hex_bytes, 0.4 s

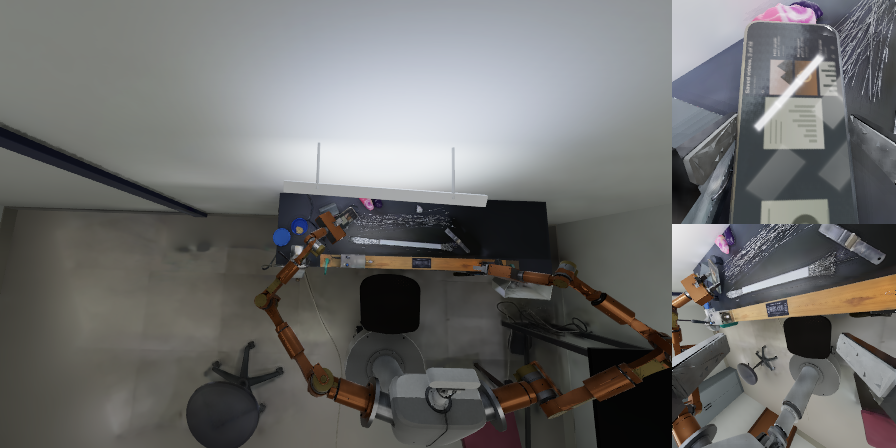R 661 1219 -15, -53 83 14, 82 55 -17, 84. L 59 1474 241, 59 69 42, 58 0 -81, 77. Camera 1507, 2 99 15, 100 -2 0

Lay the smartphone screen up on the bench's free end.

9E667A9BC7D07EC9E403298F8676CE7F77F8806426
